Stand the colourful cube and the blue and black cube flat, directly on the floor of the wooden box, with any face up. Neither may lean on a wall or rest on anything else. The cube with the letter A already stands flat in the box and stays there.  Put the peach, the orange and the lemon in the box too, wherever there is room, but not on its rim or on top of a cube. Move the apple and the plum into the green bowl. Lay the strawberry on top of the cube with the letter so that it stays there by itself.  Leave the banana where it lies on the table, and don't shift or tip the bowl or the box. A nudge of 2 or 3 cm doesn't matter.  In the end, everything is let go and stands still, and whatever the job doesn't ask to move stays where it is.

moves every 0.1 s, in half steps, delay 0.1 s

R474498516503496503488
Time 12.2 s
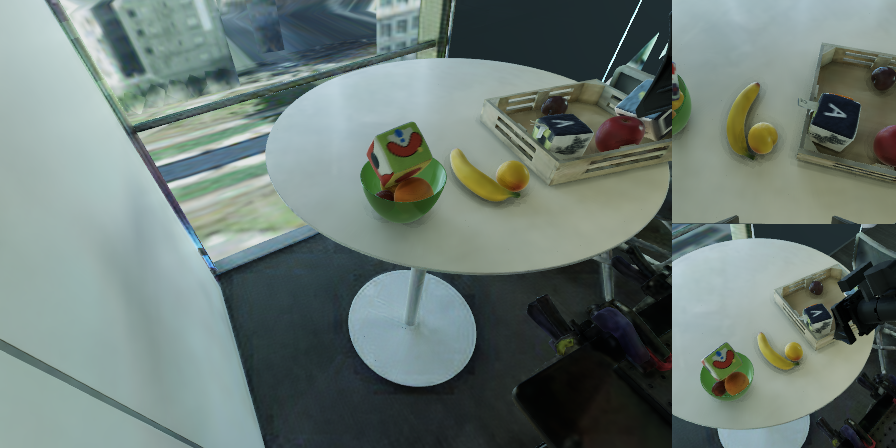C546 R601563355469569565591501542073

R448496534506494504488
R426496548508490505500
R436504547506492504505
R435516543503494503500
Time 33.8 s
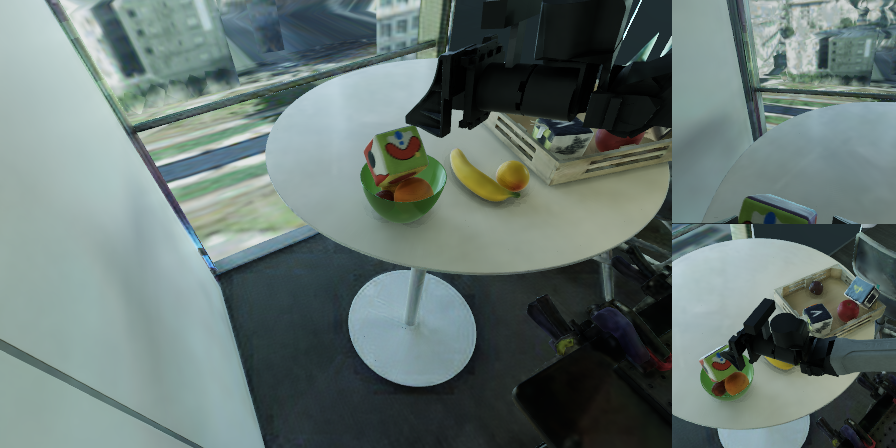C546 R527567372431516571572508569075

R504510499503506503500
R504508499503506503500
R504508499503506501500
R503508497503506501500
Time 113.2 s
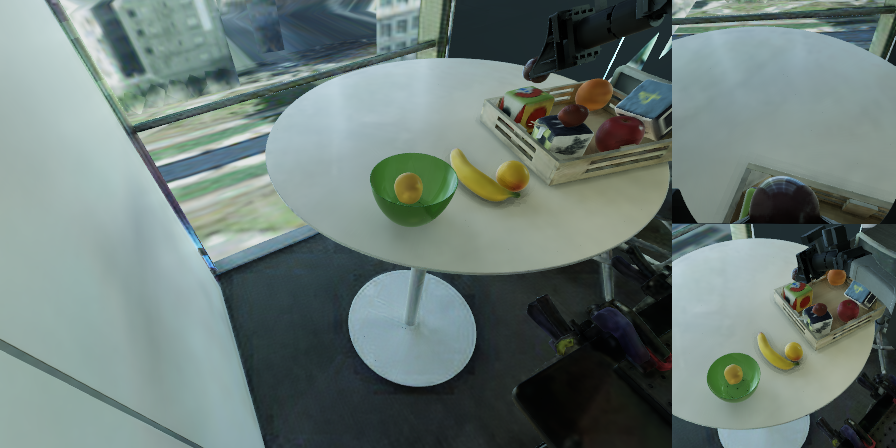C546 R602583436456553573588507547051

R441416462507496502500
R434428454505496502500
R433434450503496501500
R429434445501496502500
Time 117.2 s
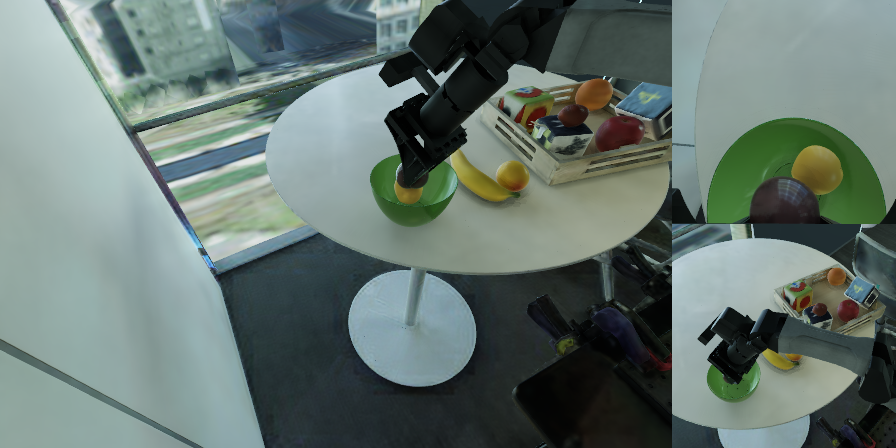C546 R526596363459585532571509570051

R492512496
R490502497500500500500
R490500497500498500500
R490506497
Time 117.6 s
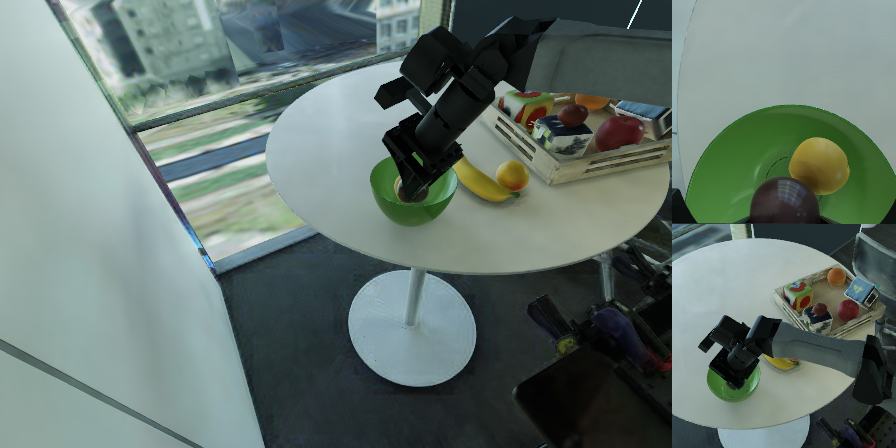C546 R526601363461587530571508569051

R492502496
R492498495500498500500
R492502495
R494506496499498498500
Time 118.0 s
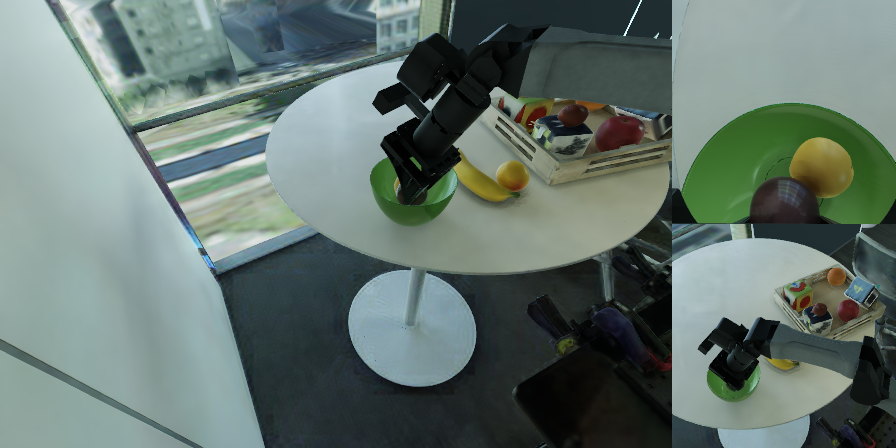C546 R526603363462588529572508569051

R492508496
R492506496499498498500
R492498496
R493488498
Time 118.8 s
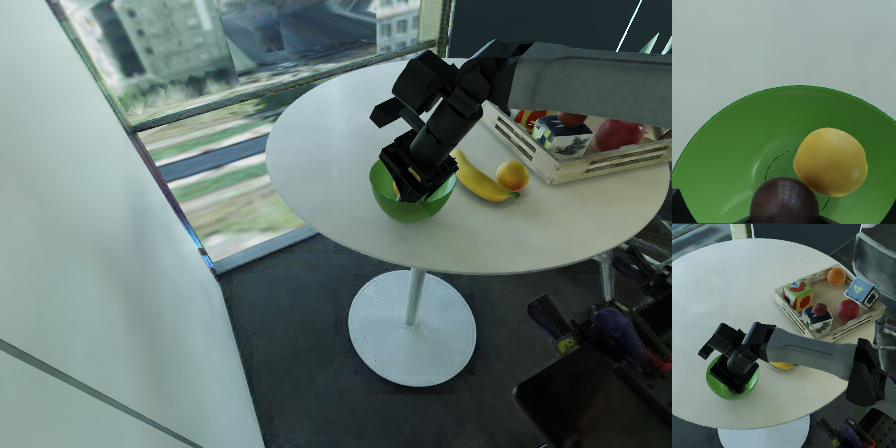C546 R527607362465590527572508569051

R491482499
R495490498
R499496496
hold
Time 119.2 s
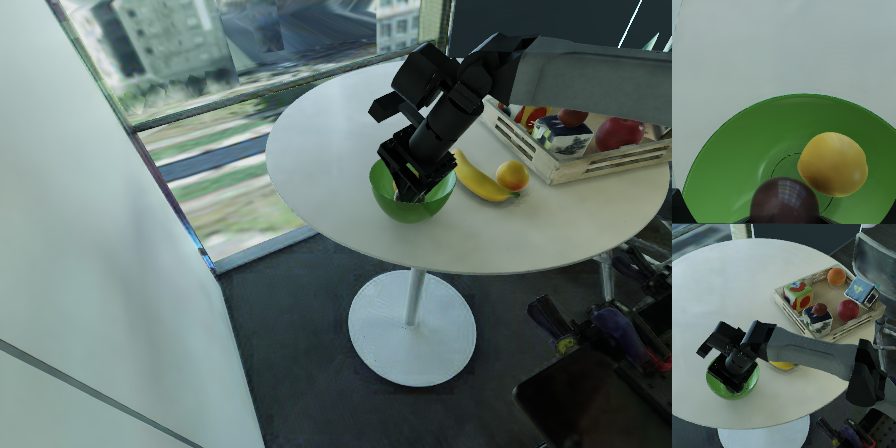C546 R525606362463589527571508570051

R501496502
R501496502
R501496502
hold
hold
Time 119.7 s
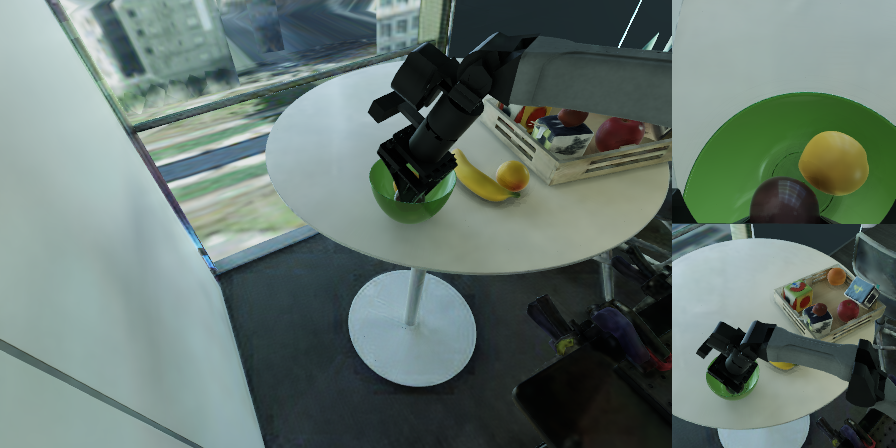C546 R525605362463589527571508570051

R501498502501502502514
R501496502501502502508
hold
R500496500501500502495
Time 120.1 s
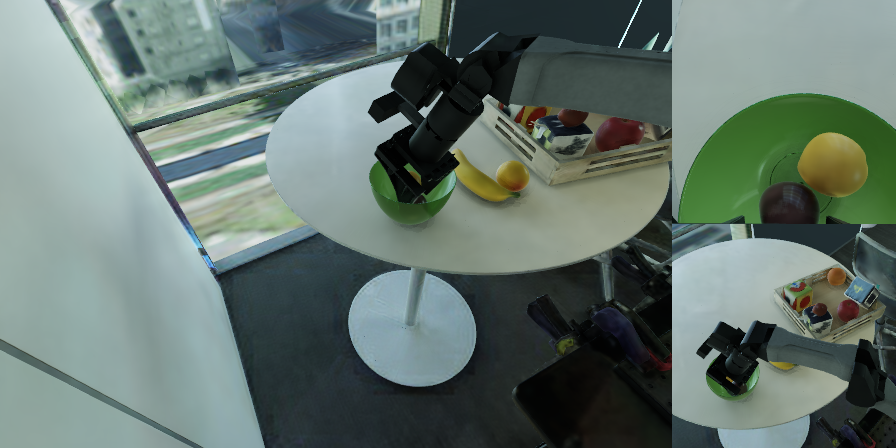C546 R525605362464589528571508570054

R500498500501500502505
R498496501
R495490504
R494482506504500505500
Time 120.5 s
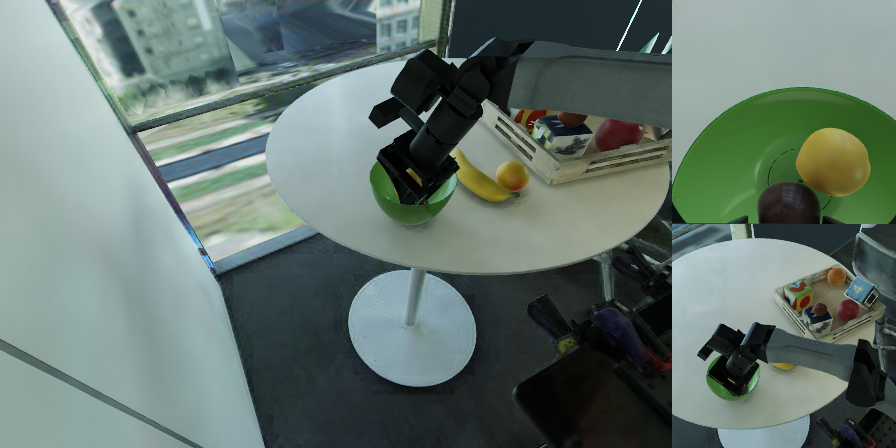C546 R526607361465590526571507570059

R493484505504500505500
R495484504
R497486503
R499488503
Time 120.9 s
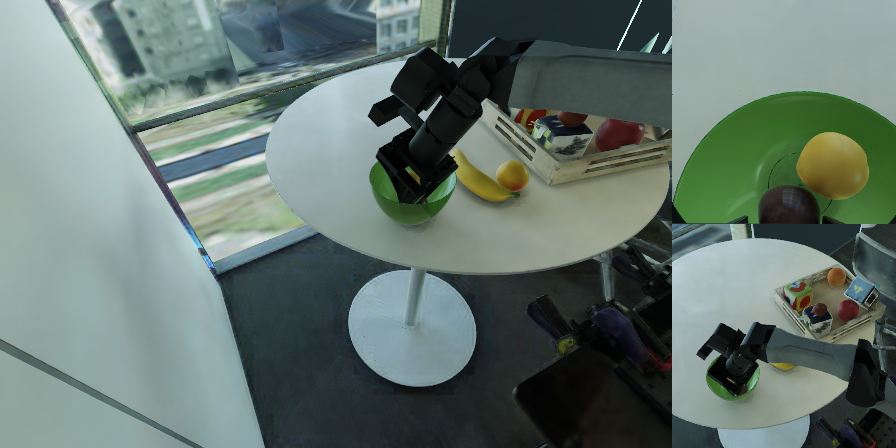C546 R526606362464589528571507570059

R500492500
hold
hold
R499476503503500503500
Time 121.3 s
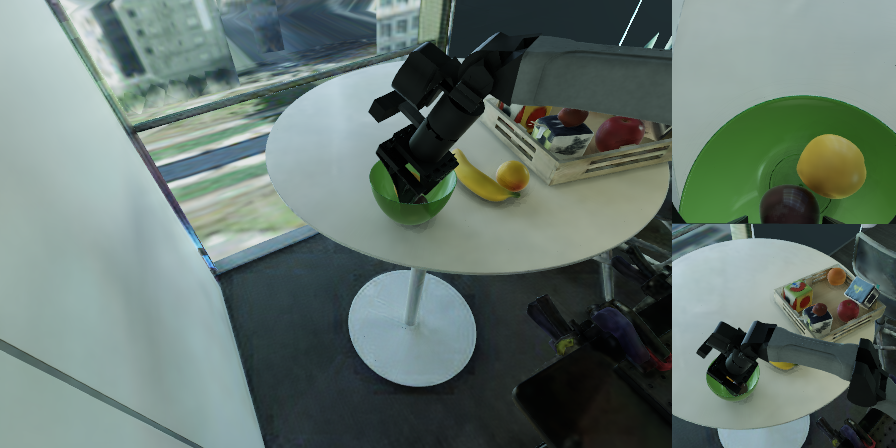C546 R525605362463589528571508570059

R497450503507500508500
R493418509512500517500
R490390514517502524500
R489376523524508530500
R489376529528514530500
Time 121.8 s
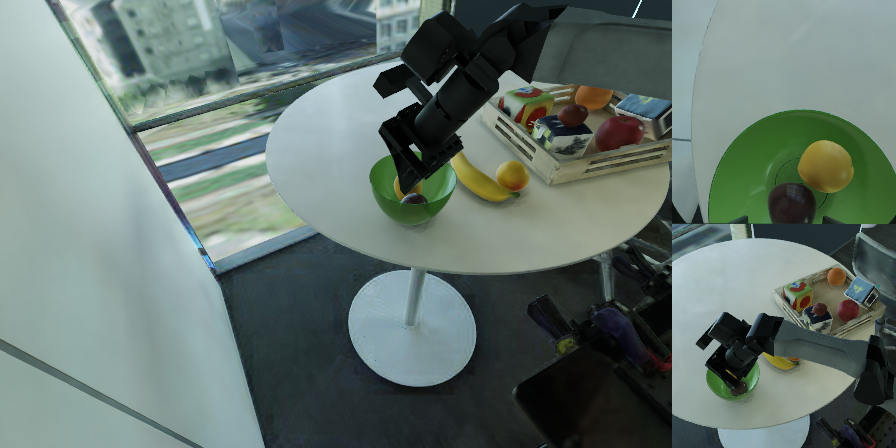C546 R524590363454582535570509570059

R494410530524528525500
R498442529520540520500
R501480521516548514500
R503500514512550510500
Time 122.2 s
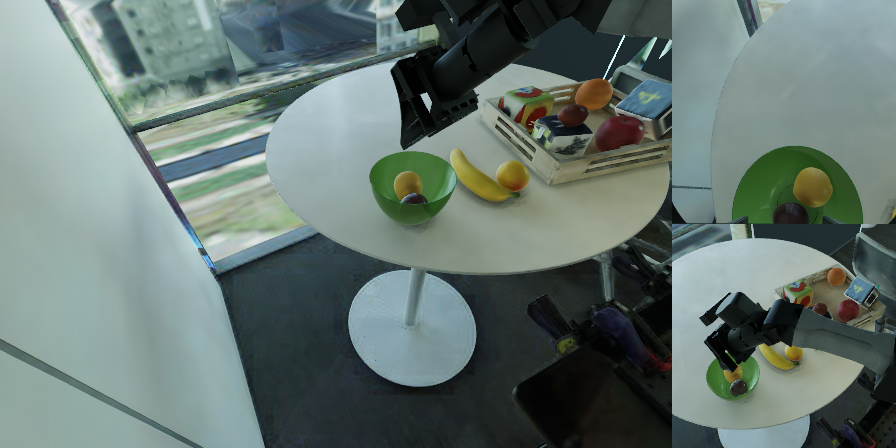C546 R525575367452570552579510560059

R498506507512550509500
R498500507512550510500
R499496509512552510507
R505494509512554510507
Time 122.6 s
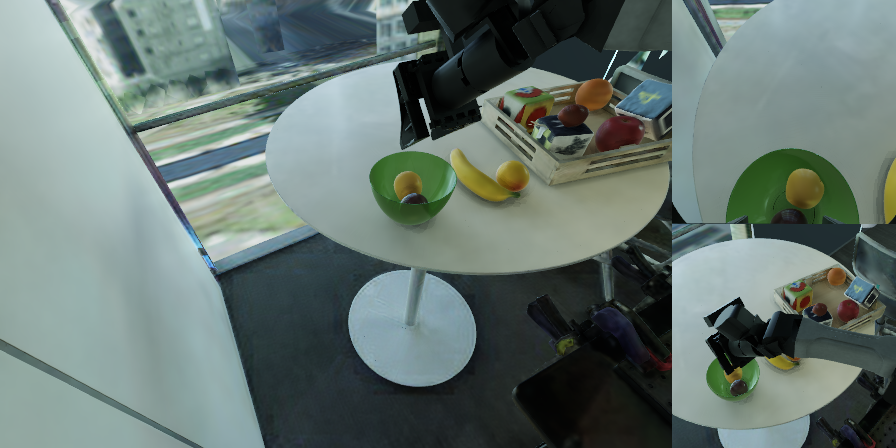C546 R525577367463566565590509542062

R507498508512554509500
R508504505511552507500
R508512505510552505500
R508520504508550504500
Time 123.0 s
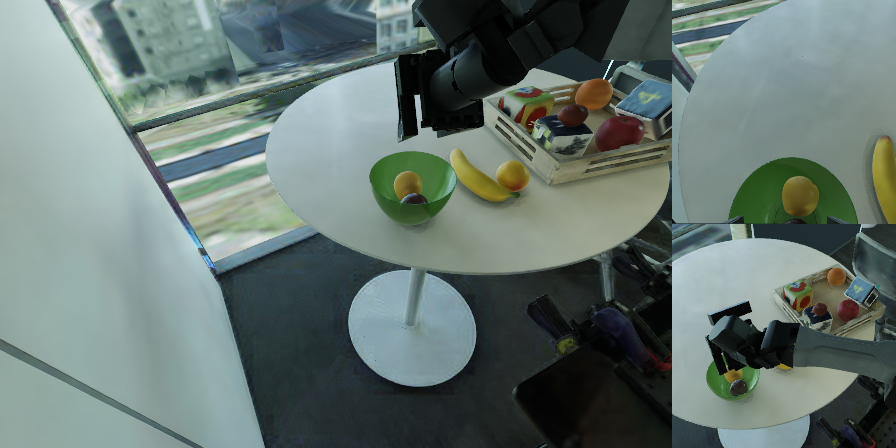C546 R526574367476559577597513520066

R505536507504538499500
R503562508497526491500
R503582508492518484500
R499586504489512483500
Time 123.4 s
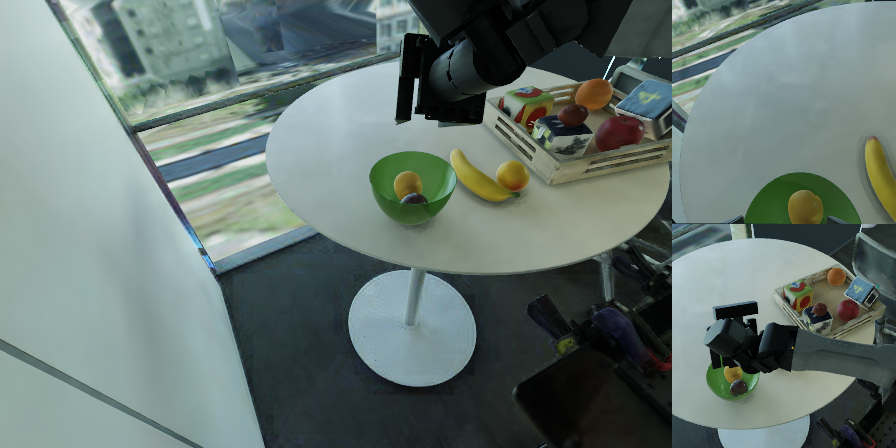C546 R525571369485554583598519506066

R499580503489510483500
R496572501492508484500
R496566499493506486500
R499562496493504486500
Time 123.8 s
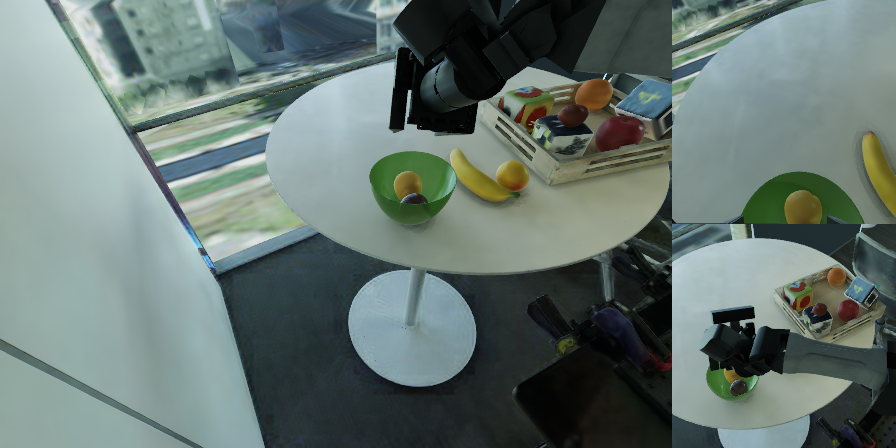C546 R525574370489555583598518502066

R500560494491502486500
R498558494491502486500
R498558494491500486500
R498558494492500484500
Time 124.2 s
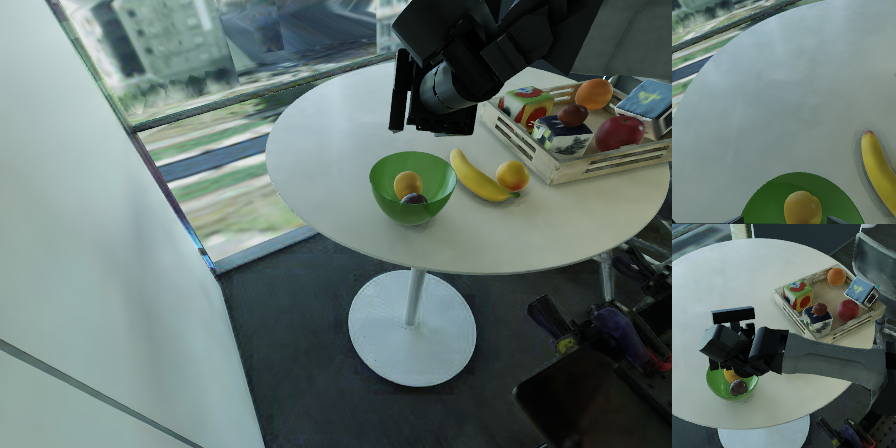C546 R524575370489555583598518501066

R500556494493500486500
R502542493494500489500
R502520495496500495500
hold
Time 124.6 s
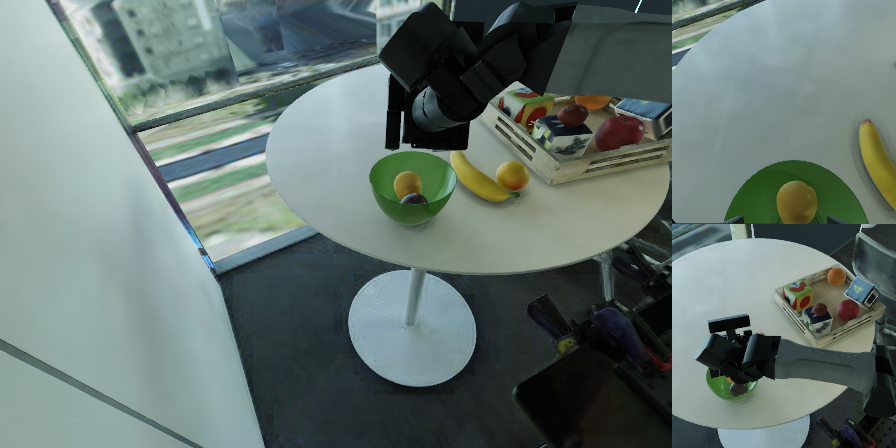C546 R524582369493559581599511500066

hold
R501496502
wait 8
R499526509500500494500
R497556516498500488500
R497558516497498486500
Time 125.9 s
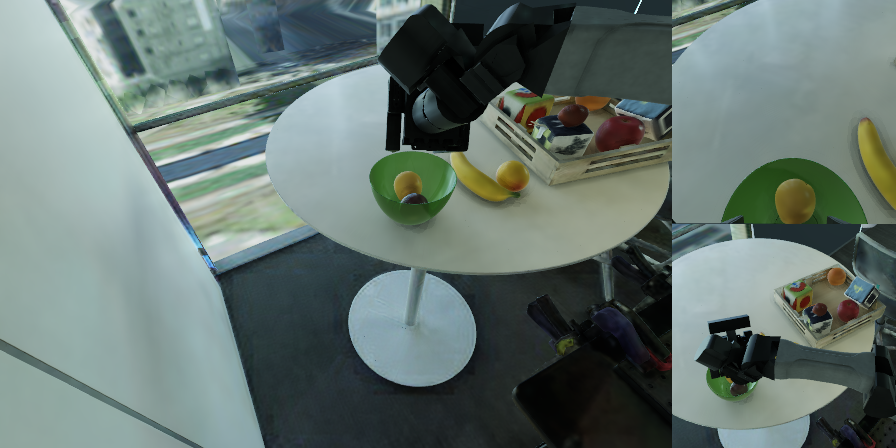C546 R525583369494559581599511500066

R494576519495498487500
R494576524496498489500
R496552523499498492500
R496552525498498494500
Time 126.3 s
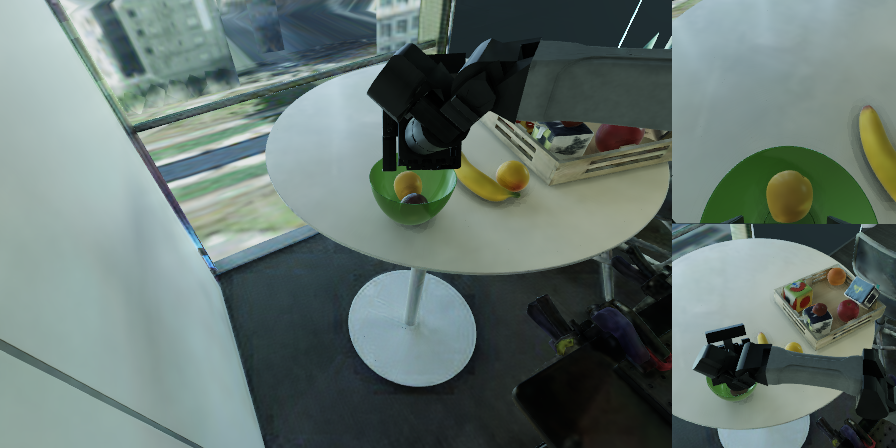C546 R525594370498562578600503500066

R496550523498498494500
R495548521498498494500
R495550521495498493500
R494544519495496493500
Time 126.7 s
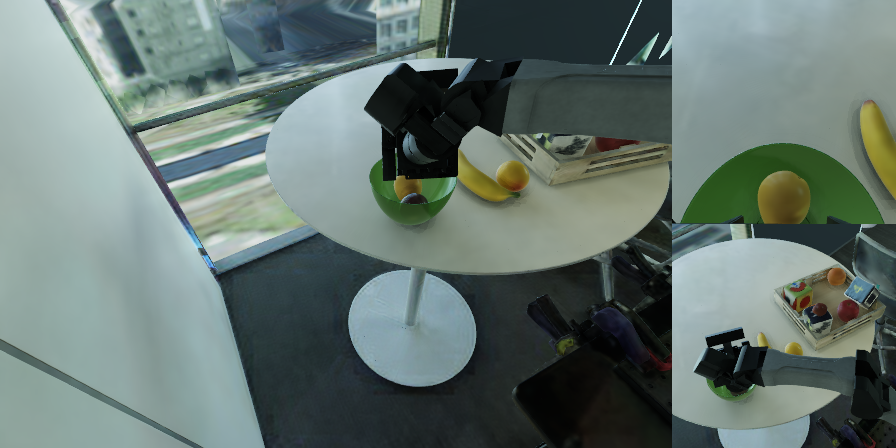C546 R525600372501563577600500499066

R494532519496496495500
R498520513496496495500
R498518511497496497500
R499522509496496495500
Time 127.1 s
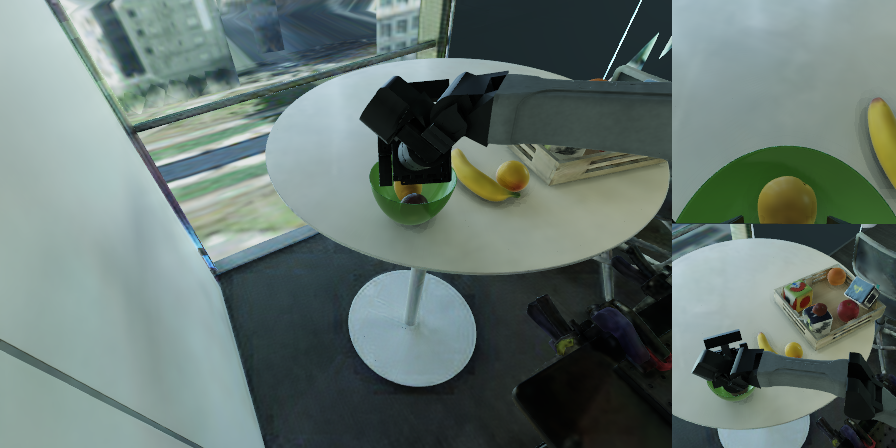C546 R524603374501563578600500499066

R500528511494496496500
R500534511494496496500
R503534509494496496500
R503528508494496496500
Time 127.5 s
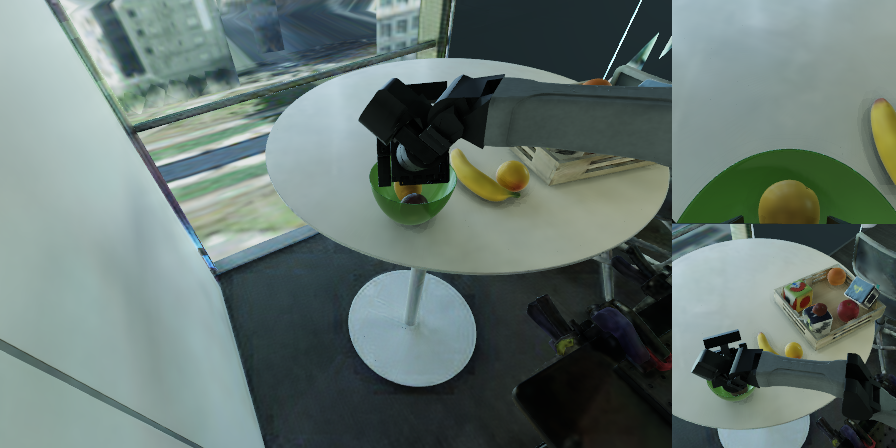C546 R524604375502563577600499498066

R499526504496496495500
R499526503494496496500
R497524503495496498500
R497522503497496497500
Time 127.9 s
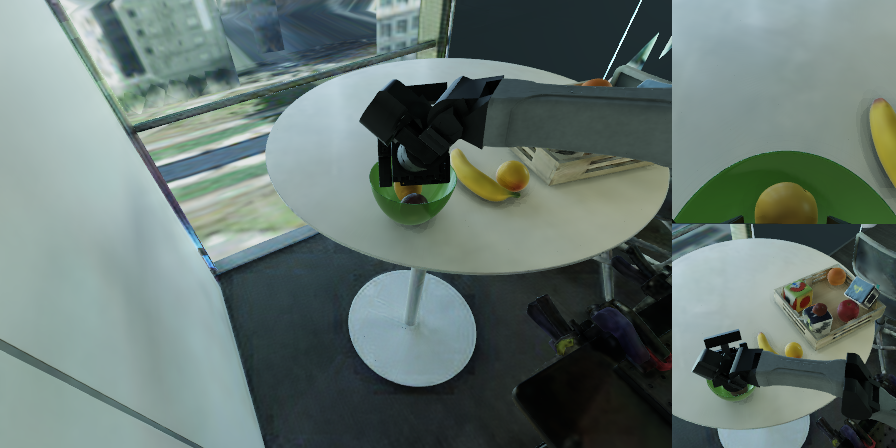C546 R525605375502564577600499498066

R497518503497496497500
R497514503
R497510503
hold
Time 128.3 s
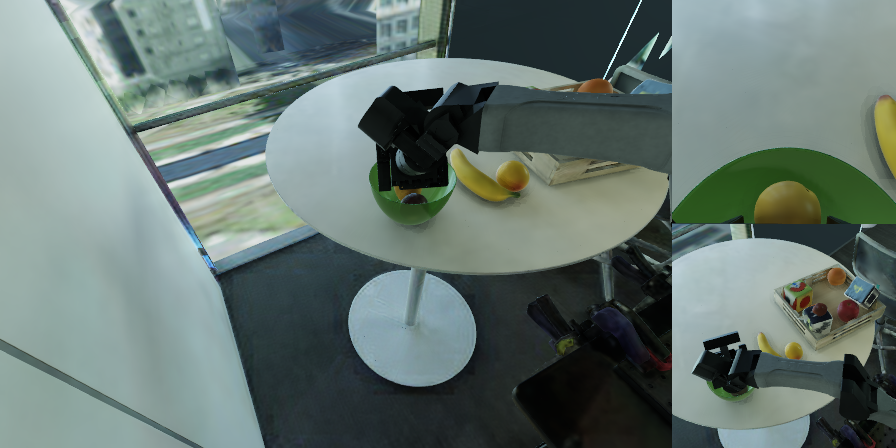C546 R525608376502565576600497499066

hold
hold
hold
hold
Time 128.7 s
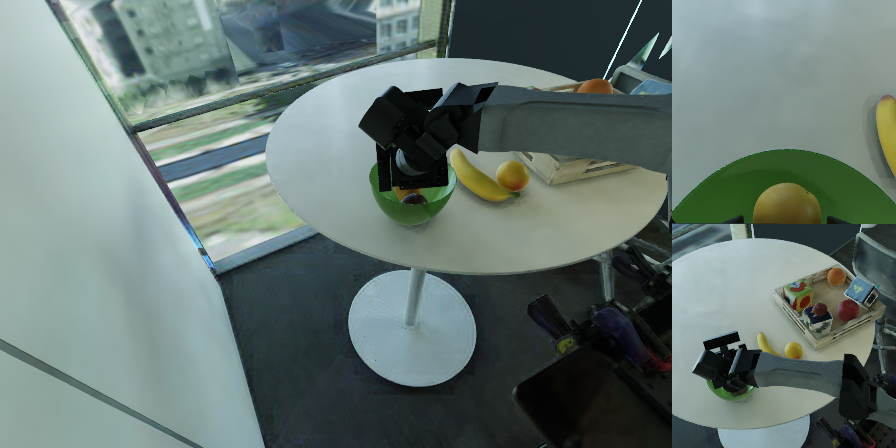C546 R525608376502565576600497500066

hold
R499500498500500500495
R499500498500500500495
R499500498500500500495
R499500498500500500495
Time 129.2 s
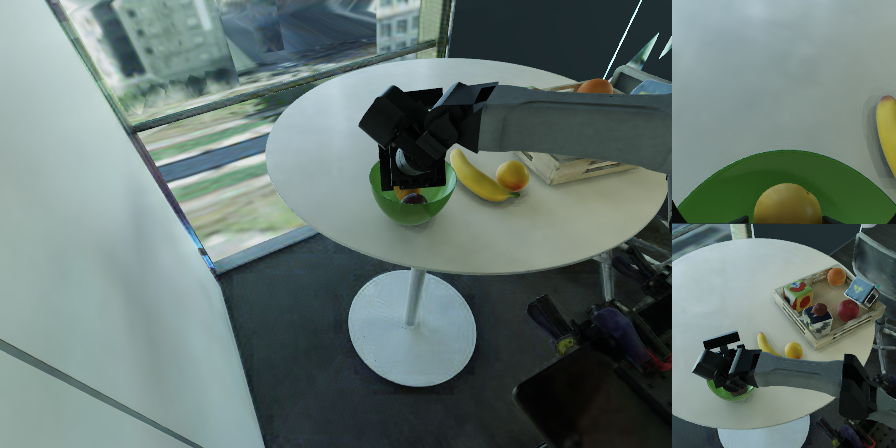C546 R525608376502565576600497500060

R499500498500500500495
R499500498500500500495
R499500498500500500495
R502500499500500500495
